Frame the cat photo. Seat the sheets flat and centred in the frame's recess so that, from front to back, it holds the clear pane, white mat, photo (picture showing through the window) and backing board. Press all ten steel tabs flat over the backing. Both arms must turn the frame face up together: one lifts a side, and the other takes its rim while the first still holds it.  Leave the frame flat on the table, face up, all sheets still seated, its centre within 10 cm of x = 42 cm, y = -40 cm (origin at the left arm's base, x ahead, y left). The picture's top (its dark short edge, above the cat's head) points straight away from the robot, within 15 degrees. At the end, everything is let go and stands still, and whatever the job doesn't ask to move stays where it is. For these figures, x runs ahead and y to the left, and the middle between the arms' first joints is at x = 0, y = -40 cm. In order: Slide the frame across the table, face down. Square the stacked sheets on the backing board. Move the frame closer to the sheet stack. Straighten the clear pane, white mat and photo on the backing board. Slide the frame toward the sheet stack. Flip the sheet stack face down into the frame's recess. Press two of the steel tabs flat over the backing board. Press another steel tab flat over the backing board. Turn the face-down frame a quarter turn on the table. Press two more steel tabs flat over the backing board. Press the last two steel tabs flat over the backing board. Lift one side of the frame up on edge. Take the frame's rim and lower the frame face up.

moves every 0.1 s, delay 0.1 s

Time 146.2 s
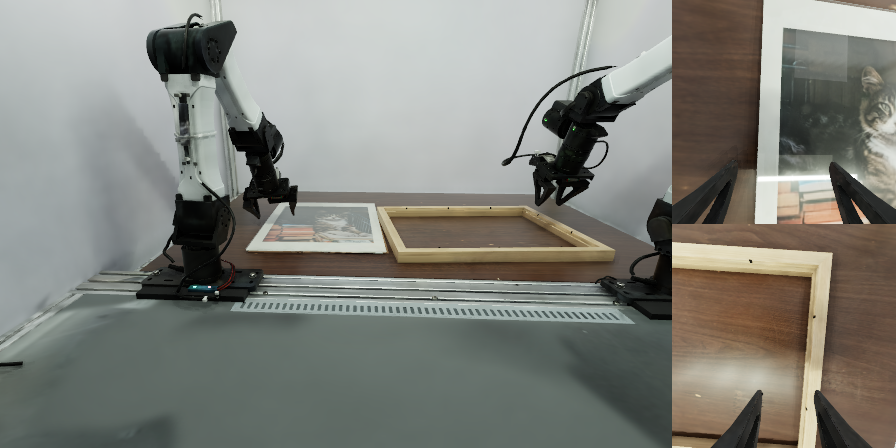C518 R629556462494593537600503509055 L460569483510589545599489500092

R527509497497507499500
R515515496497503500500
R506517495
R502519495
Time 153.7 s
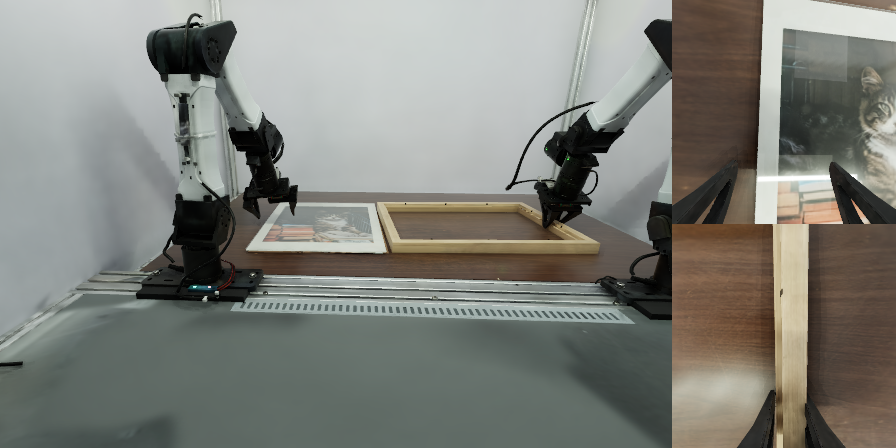C518 R638574471499594534600502499026 L460569483510589545599489500092

R499500505
R500500500500500500490
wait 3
L504504501500500498500
R500501500500500499490 L508508502500499495500
L508512500499499496500
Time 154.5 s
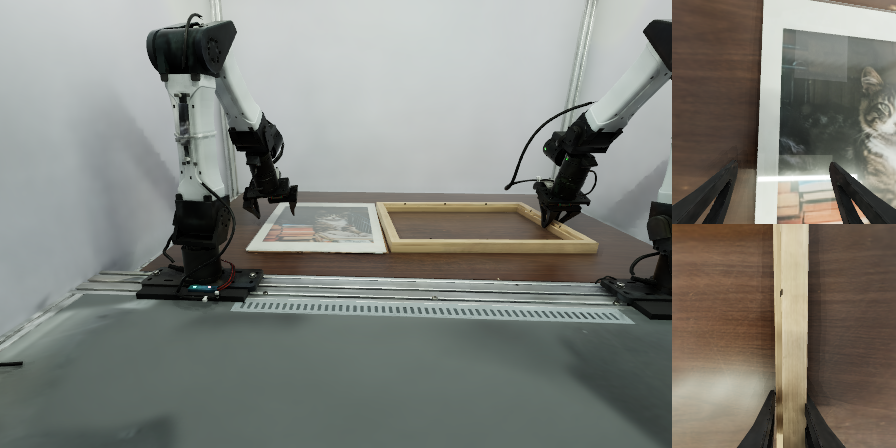C518 R638574471499594534600502499026 L460569483510589545599489500092

L507516498498499496500
L505515496498500497500
L504513494498500497500
R498501500 L504511493498501498500
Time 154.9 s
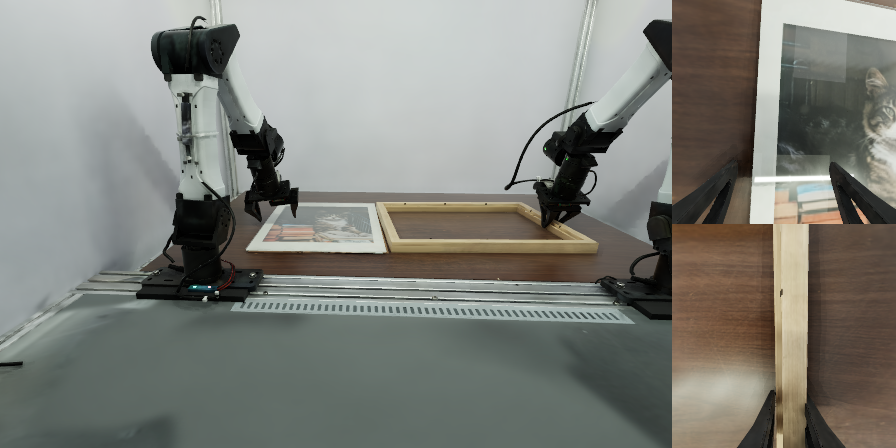C518 R638574471499594534600502499026 L460571484512589545599487501092

R497501500 L503511492
R493501500 L503511491497500498500
R490501500 L503511491497500498500
R488501499 L503511491497501498500
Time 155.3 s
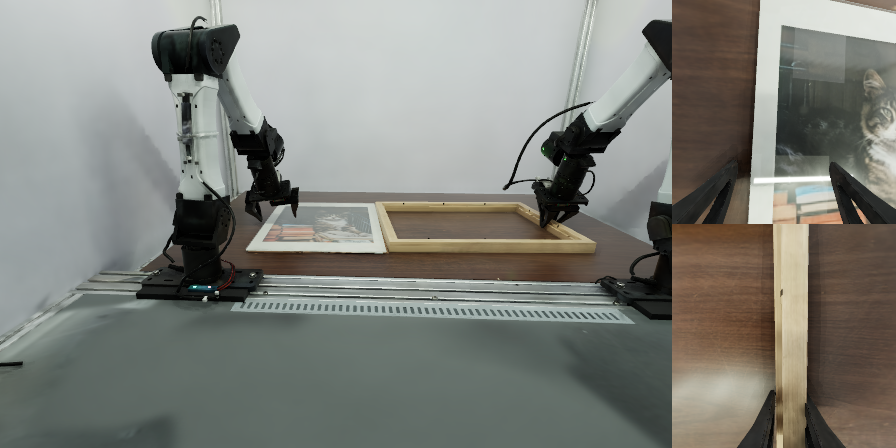C518 R636574472499594534600501498026 L461571484512588545599486501092

R487501499 L503511491497501498500
R490501499 L503510492
R490501498 L505507494498501498500
R491501498 L507507493498502498500
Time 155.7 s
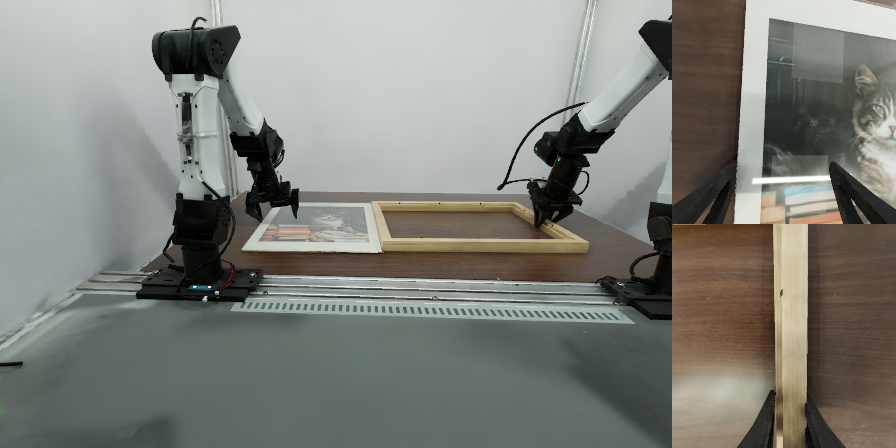C518 R633574472500594535600501498026 L461572484513588546599485501092

R490501498 L509506492497503497500
R490501497 L510506491496503497500
R489501497 L512506490496504496500
R490501497 L512506490496504496500
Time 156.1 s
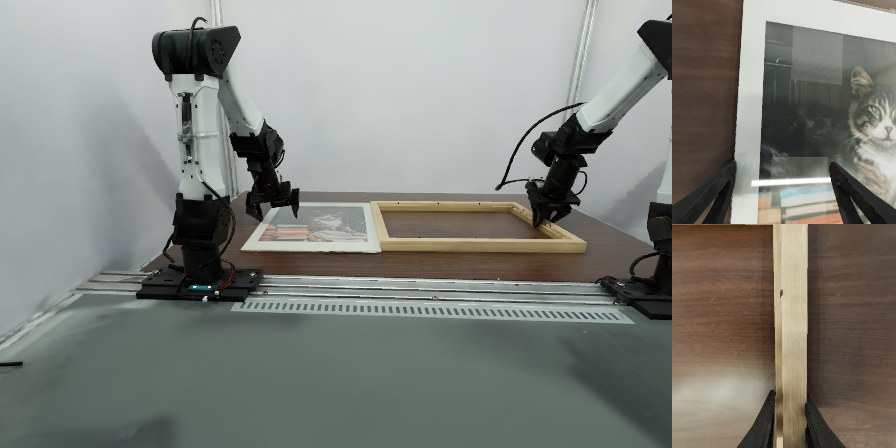C518 R632574472501594535600500497026 L461572485513588547599485501093

R490501497 L512506490496504496500
R490501497 L512506490496504496500
R490501497 L512506490496504496500
R490501497 L512506490495504496500
R491501497 L512506490495504496500
R491501497 L512506490495504496500
R491501497 L512506490496504496500
R490501497 L512505490496504496500
R490501497 L512505490496504496500
R491501497 L512506490496504496500
R491501497 L512505490496504496500
R491501497 L512505490496504496500
R491501497 L512505490496504496500
R490501497 L512506490496504496500
R491501497 L512501496497504496500
R491501497 L513497502498505495500
R491501497 L513495502498505495500
R491501497 L513493502498505495500
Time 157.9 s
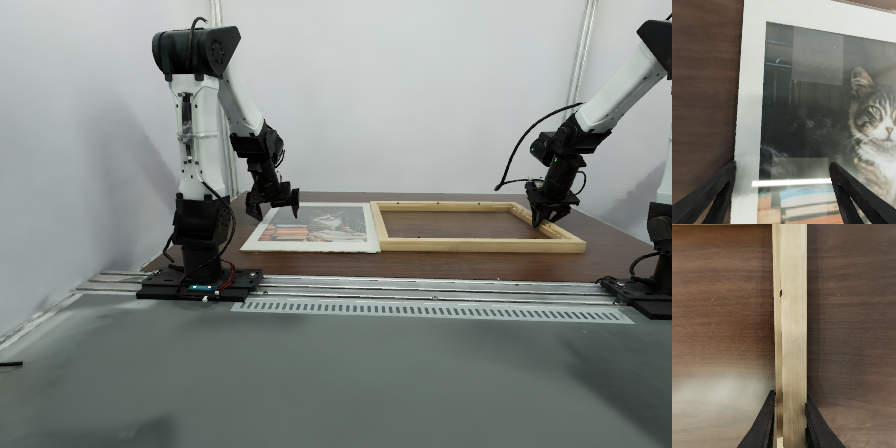C518 R632574472501593535600500497026 L461572485513588546599485501093

R490501497 L513491501499505495500
R490501497 L513489501499505495500
R491501497 L513488501499505495500
R491501497 L513486501499505495500
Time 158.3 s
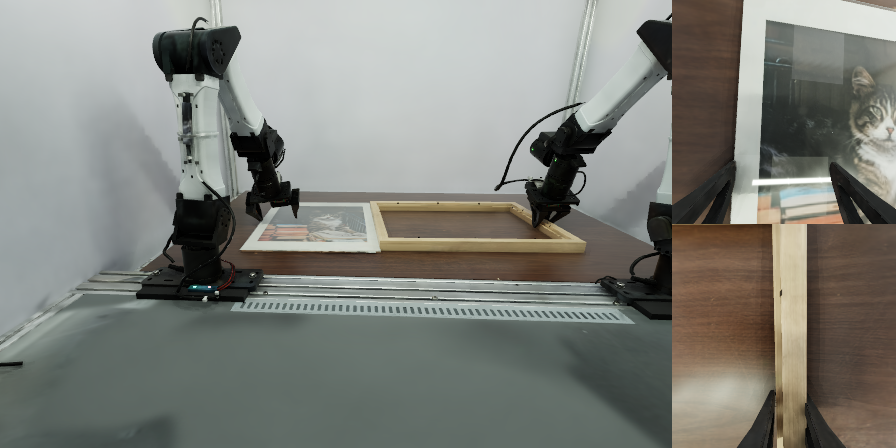C518 R632574472501593535600500497026 L461572485513588546599485501093

R491501497 L513486502500505495500
R491501497 L513486502500505495500
R491501497 L513486503501504495500
R491501497 L513486503501504495500
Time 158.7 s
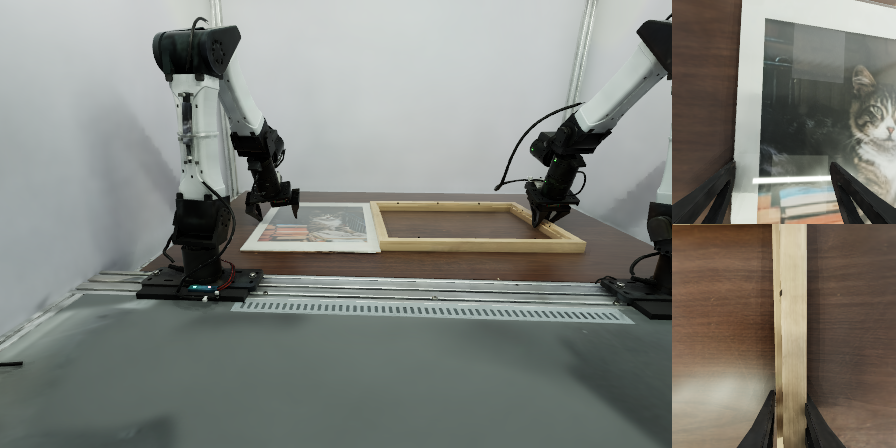C518 R632574472501593535600500497026 L461572484512588545599486501093

R491501497 L513486503501504495500
R491501497 L513486503501504495500
R491501497 L513486503501504495500
R491501497 L513486503501505495500
R491501497 L513486503501504495500
R491501497 L513486503501504495500
R491501497 L513486503501504495500
R491501497 L513486503501504495500
R491501497 L513486503501504495500
R491501497 L514486502501505495500
R491501497 L515485502502504495500
R491501497 L515484502502504495500
R491501497 L515483502502504495500
R491501497 L515482502502504495500
R491501497 L515482502502504495500
R491501497 L515482502502504495500
R491501497 L515482502502504495500
R491501497 L515482502502504495500
R491501497 L515482502502504495500
R491501497 L515482502502504495500
R491501497 L515482502502504495500
R491501497 L515482502502504495500
R491500497 L515482502502504495500
R491501497 L515482502502504495500
R491501497 L515482502502504495500
R491501497 L515482502502504495500
R491501497 L515482502502504495500
R491501497 L515482502502504495500
R491501497 L500500500500500500500
R491501497
R491501497
R491501497
R491501497 L506497501501503498500
R491501497 L511495501502505496500
R491501497 L512494501502505496500
R491501497 L513492503503506496500
R491501497 L513490505504506495500
R491501497 L513487505504506495500
R491501497 L513484505504505495500
R491501497 L513483505504505495500
R491501497 L513481505504505495500
R491501497 L513479505504505495500
R491501497 L513478505504505495500
R491501497 L513478505504505495500
R491501497 L513477504504505495500
R491501497 L513477504504505495500
R491501497 L513477504504505495500
R491501497 L513477505504505495500
R491501497 L513477506504505495500
R491501497 L513477506504505495500
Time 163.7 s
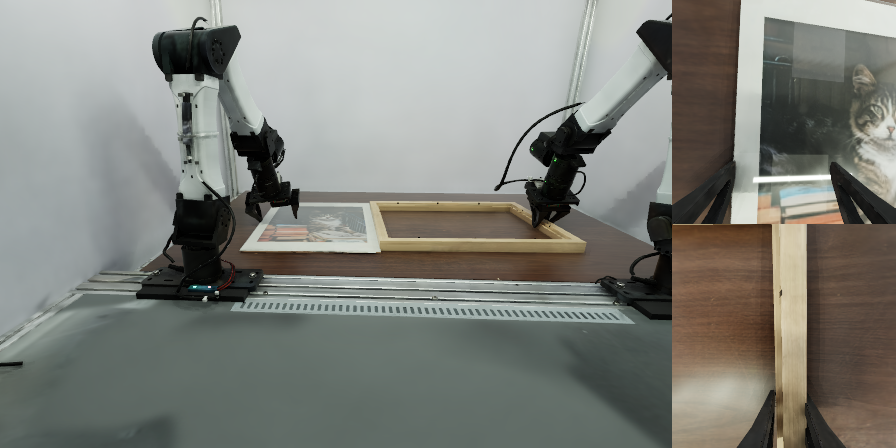C518 R632574472502593535600500497026 L461572484512589544599486501093

R491501497 L513477506504505495500
R491500497 L513477506504505495500
R491501497 L513477506504505495500
R491501497 L513477506504505495500
R491500497 L513477506504505495500
R491501497 L513477506504505495500
R491501497 L513477506504505495500
R491501497 L513477506504505495500
R491501497 L500500500500500500500
R491501497
R491501497
R491501497
R491501497 L507494503503503498500
R491501497 L513488506505505495500
R491501497 L513483507506506495500
R491501497 L514477508506506495500
R491501497 L514473508506506495500
R491501497 L514468508506505495500
R491501497 L514466508506505495500
R491501497 L514464509506505495500
R491501497 L514465511507505495500
R491501497 L514467511507505495500
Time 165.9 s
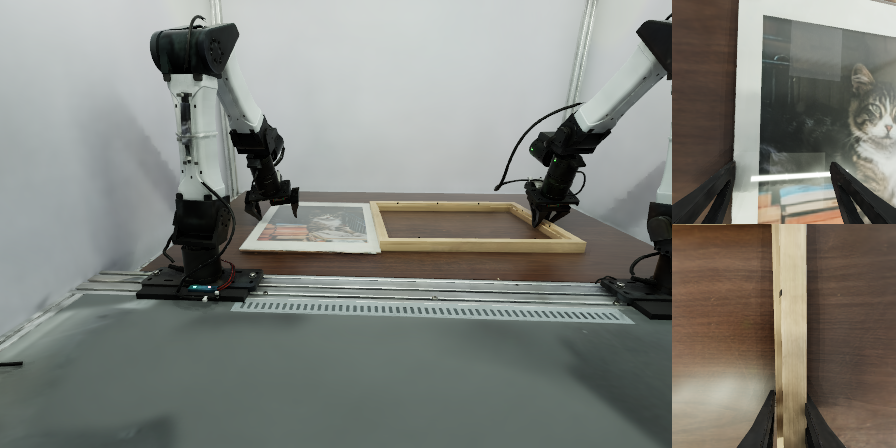C518 R632574472502593535600499497026 L461571483513589543599486500093

R491501497 L514469511508505495500
R491501497 L513471512508505495500
R491501497 L513474511507504495500
R491501497 L512477510506504495500
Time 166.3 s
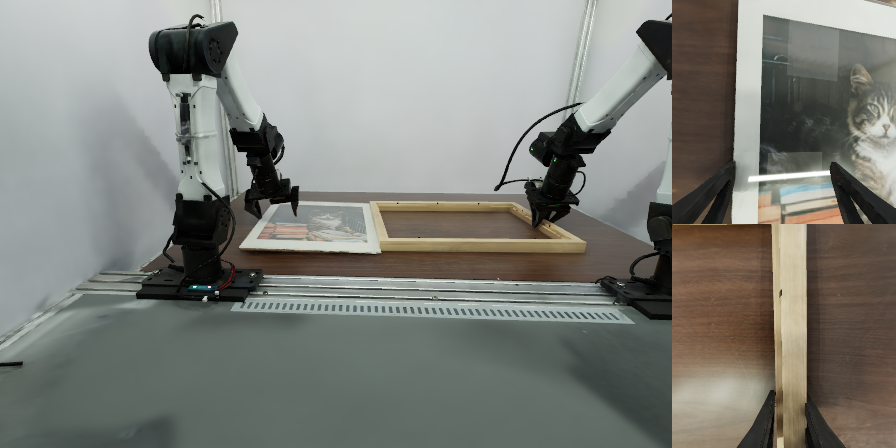C518 R632574472502593535600499497026 L461570483513589543599486500093

R491501497 L512478510506504495500
R491501497 L511480509506504495500
R491500497 L511481509506504496500
R491501497 L511481509506504496500
R491501497 L511481509506504496500
R491501497 L511481509506504495500
R491501497 L511481509506504496500
R491501497 L511481509506504496500
R491501497 L511482509506504496500
R491501497 L511484509505504496500
R491501497 L510487509504503496500
R491501497 L510490509504503496500
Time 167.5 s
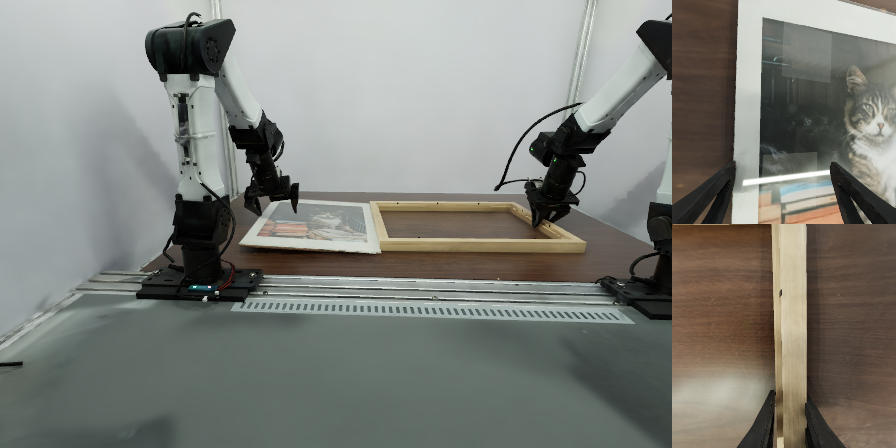C518 R632574472502593535600499497026 L461568483513589544599486499093

R491501497 L510491509504503496500
R491501497 L510491509504503496500
R491501497 L510491509504503496500
R491501497 L510491509504503496500
R491501497 L510491509504503496500
R491501497 L510491509504503496500
R491501497 L510491509504503496500
R491501497 L510491509504503496500
R491501497 L510491509504503496500
R491501497 L511489508505503494500
R491501497 L511487508505503491500
R491501497 L511485508504504487500
R491500497 L511485507504504484500
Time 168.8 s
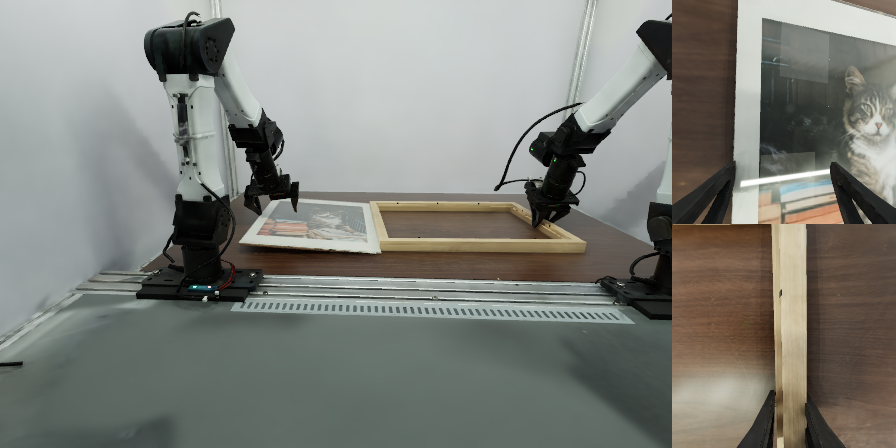C518 R632574472502593535600499497026 L461567483514588545599484499093

R491501497 L509485507503504477500
R491501497498498501490 L507484506503503473500
R491501497498498501490 L505484506503503469492
R491500497498498501490 L504485505503503468492
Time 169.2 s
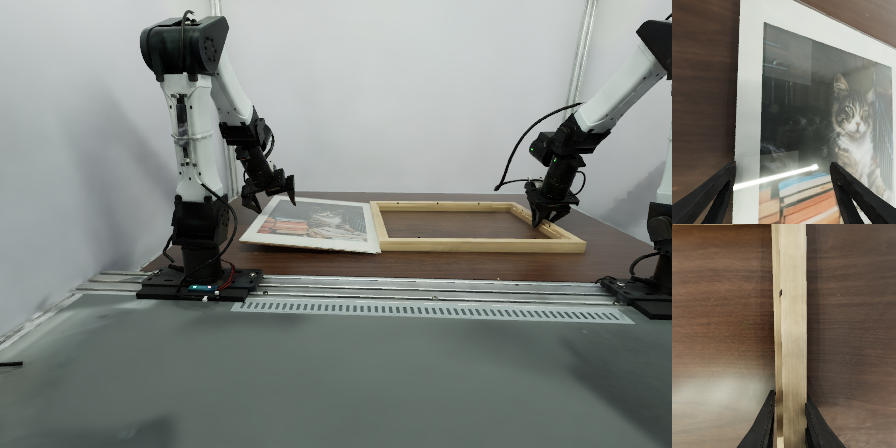C518 R632574472502593535600499496026 L460563484530584545594466500092

R491501497498497501490 L505489503503504475494
R491501497498497501490 L508494500502504483500
R490501497498497501490 L509500498501504490500
R490501497498496501490 L508503497500504493500
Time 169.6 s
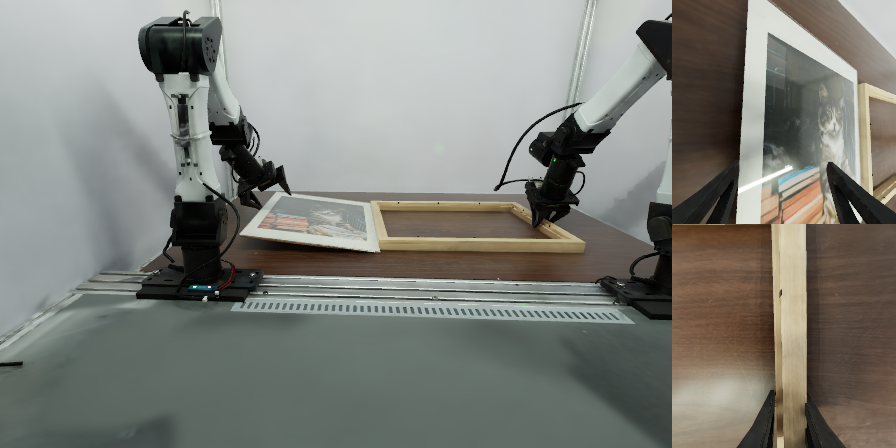C518 R632574472503593536600499495026 L460560485543577548588452499087

R490501497498496501490 L508504496500504493500
R490501497498496502490 L508504495499503493500
R490501497498496502490 L508504495499503493500
R490501497498496501490 L508504495499503493500
R490501497498496502490 L508504495499503493500
R490501497498496502490 L508504495499503493500
R490501497498496502490 L508505495499503494500
R490501497498496502490 L508505495499503493500
R490501497498496502490 L508505495499503493500
R490501497498496502490 L506503496498504486495
R490501497498496502490 L505502497497505478495
R491501497498496502490 L503501496496505471492
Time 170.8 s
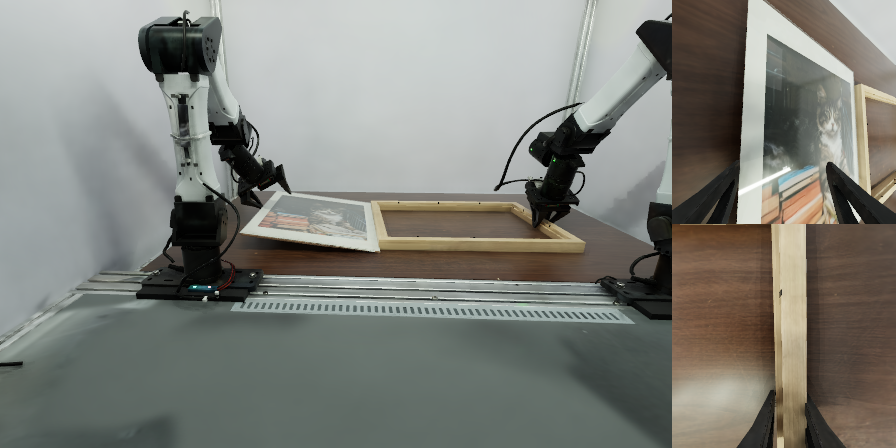C518 R632574472503593536600499495026 L459558486547574548585447498083

R491501497498496502490 L503503496495504468494
R492501498498497502490 L504503495496504467492
R493501498498497502490 L505501494496504467495
R494501498498497502490 L505503493496503468492
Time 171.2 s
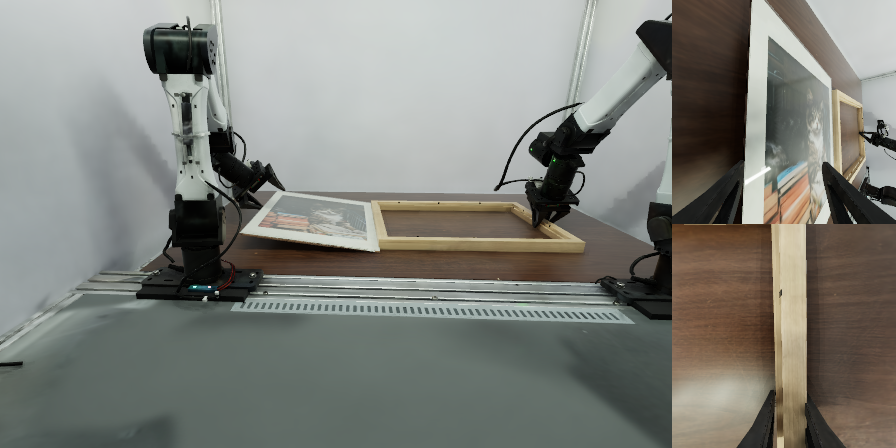C518 R632574472503593536600499494026 L457558487565560547569428497075

R495501498498497502490 L506505491495503470494
R495501498498498502490 L504508491494501478500
R496501499498498502490 L499512492493498487500
R496501499498498502490 L494515494493496494500
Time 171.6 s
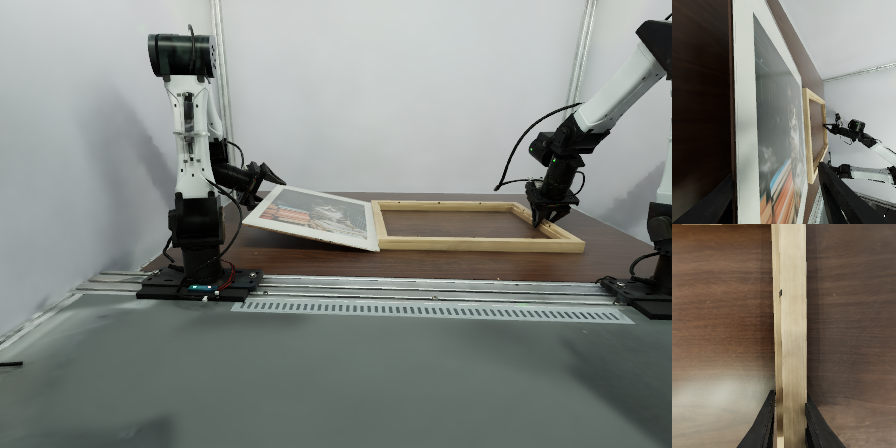C518 R632574472503593536600499494026 L462555486581540542548412492070

R496500499498498502490 L490518496493494498500
R496501499498498502490 L488521496492493500500
R496500499498498502490 L487523497492493502500
R496501499498498502490 L487524497492493503500
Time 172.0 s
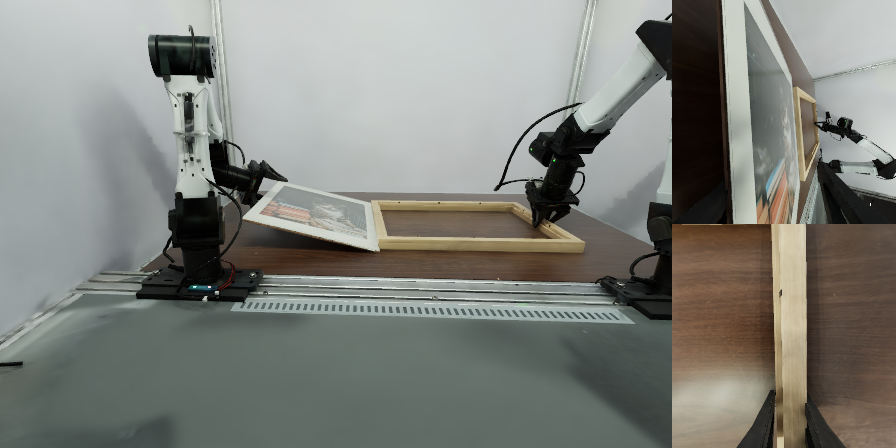C518 R632574472503593536600499494026 L463554486583536542544411491070

R496501499498498502490 L488522497492494503500
R496501498498498502490 L489519499493494503500
R496501498498498502490 L491512501496495504500
R496501498498498502490 L493507502498496504500
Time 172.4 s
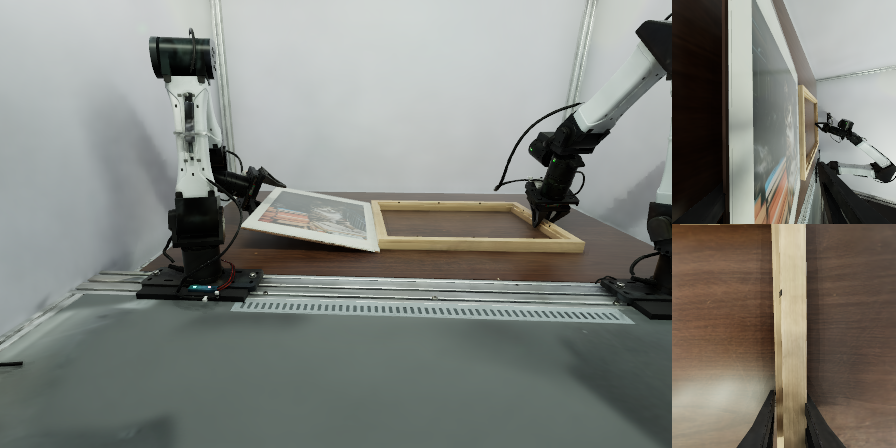C518 R632574473503593536600499494026 L462558484582538542543410498070

R496501498498498502490 L494504503499497504500
R496500498498498502490 L495502503500498503500
R496501498498498502490 L496500503
R496501498498498502490 L498498502
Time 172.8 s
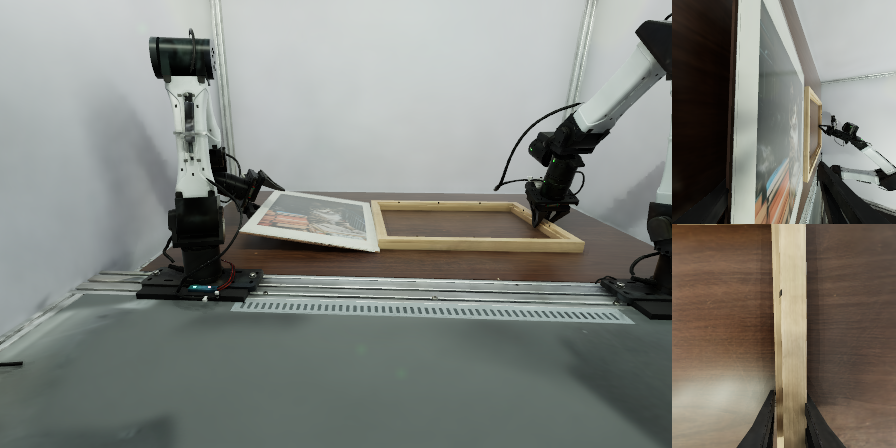C518 R632574473503593536600499494026 L461560484580542543546411501070

R496501498498498502490 L499497502
R497500497498498502490 L500496502
R497501497 L500496502
R498500496 L500496502
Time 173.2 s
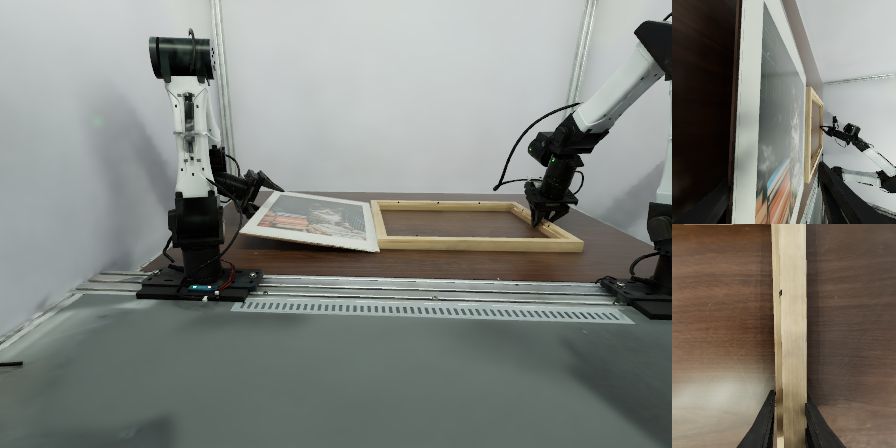C518 R632574473503593536600499495026 L460560484580542543546411501070

R498500496 L500496502
R498501496 L501496502
R498500496 L501496502
R498500497 L501496502
R498500497 L498497502501500498488
R498500498 L496498501501500496488
R498500498 L495496501500500493481
R498500498 L497494501500501491488
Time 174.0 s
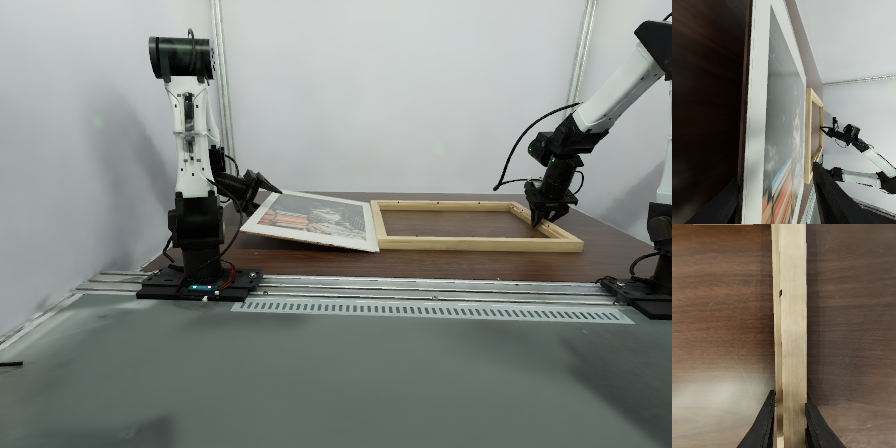C518 R632574473502594535600500495026 L459560485579542544546411502055

L499493500500502489480
L501493500500502487487
L502493499499502486480
L503492499499502486488
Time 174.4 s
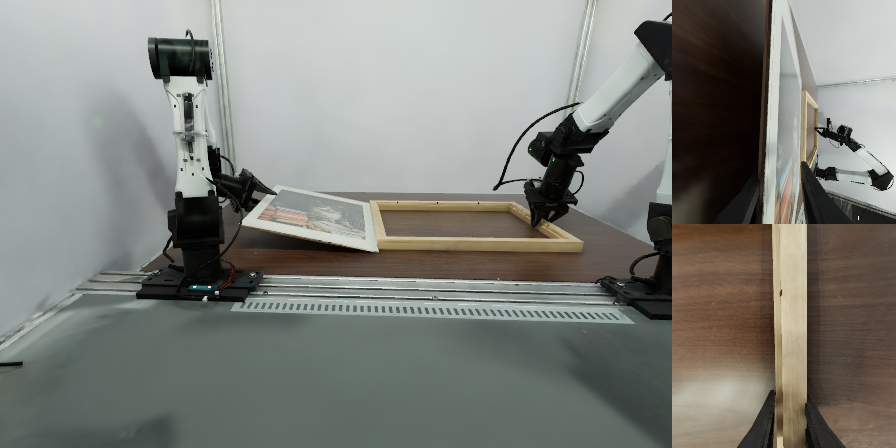C518 R632574473502594535600500495026 L457558485582536545540408501031

L504491499499502486481
L504492498499502485488
L504495497499502488480
L505500494498502490487
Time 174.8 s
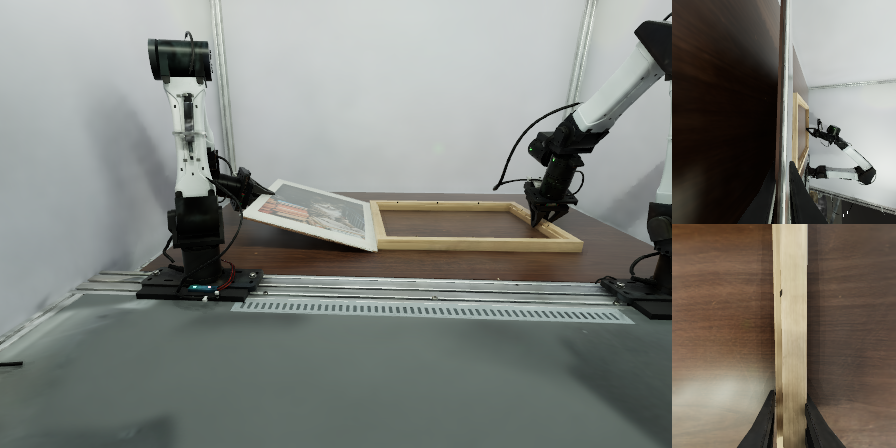C518 R632574473501594535600500495026 L457555486584528546531405500009

L505504493498502493492
L504508493498502496492
L504508493497502496492
L504508493497502496492
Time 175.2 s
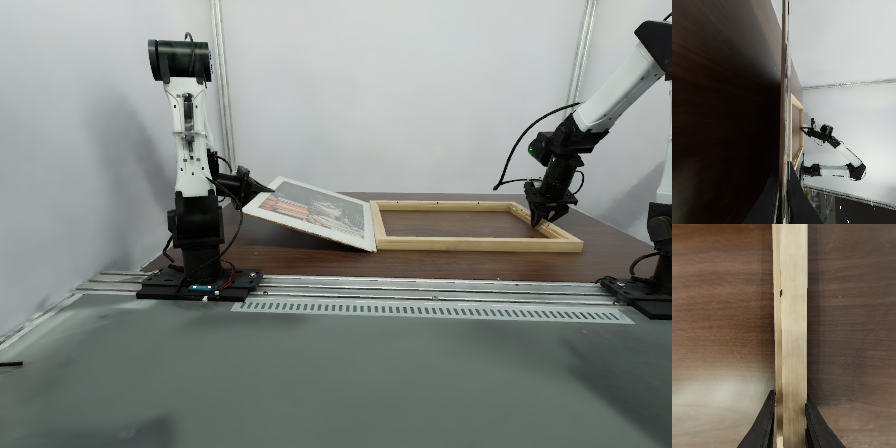C518 R632574473501594535600500495026 L457554486585525545529404500008

L504508493497501496492
L504508493497501496492
L504507493497501497492
L504505494497502498492
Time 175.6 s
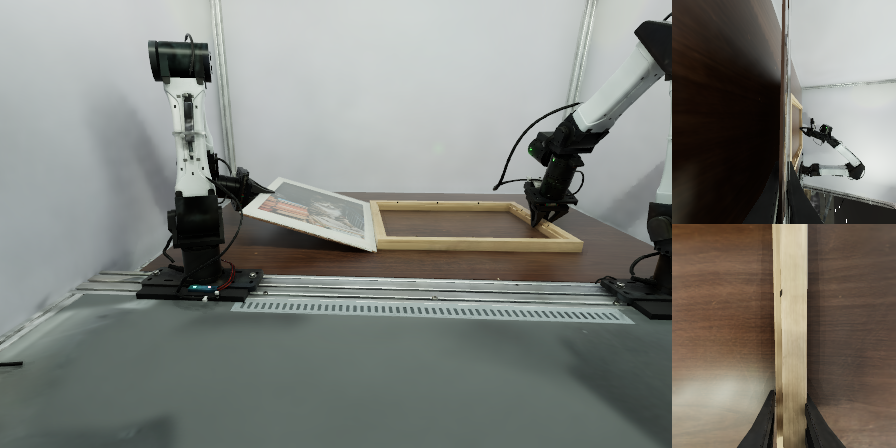C518 R632574473501594535600500496026 L457555486586524545527404500008

L504504494497501498492
L503504495498501498492
L503503495
L503503496
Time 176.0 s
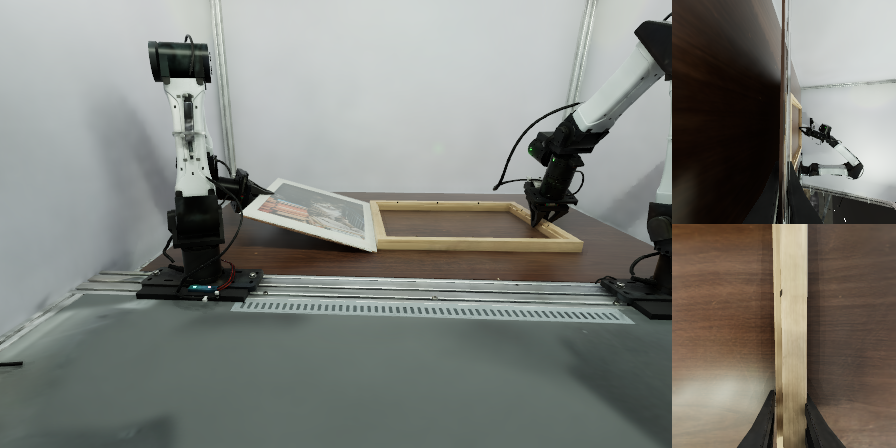C518 R632574473501594535600500496026 L457556486586523545526404500008

L503502497
L503502497
L503501497
L503501497
L503501498
L502501498
L502501499
L502501499
L502501499
L502501499
L502501499
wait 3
L504490500499500504492
L506479500499500509492
L512460500500500516492
